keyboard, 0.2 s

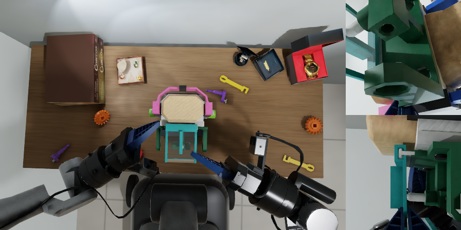R 34 554 -60, -89 -4 46, -1 100 8, 3. L -62 569 13, 80 -27 54, -8 83 54, 0. Camera 858, -4 100 6, 100 4 0

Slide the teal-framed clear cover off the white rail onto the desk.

R> a9 x3
